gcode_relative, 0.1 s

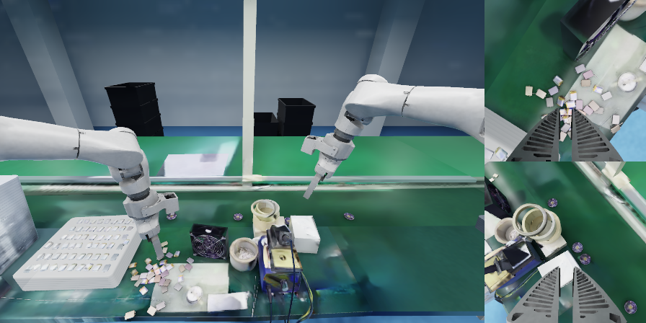R 470 -220 218, 15 22 -96, 82 -57 0, 23. L 328 308 79, 1 -2 -100, -82 -57 0, 20. Base. Camera -123 27 652, 89 0 -46, 0 -100 0

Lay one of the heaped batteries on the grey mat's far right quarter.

T1 G91 G1 X0.0 Y0.0 Z0.0 A0.0 B0.0 C0.0 S23.4
T2 G91 G1 X4.6 Y4.6 Z-4.6 A0.2 B0.3 C1.4 S20.2
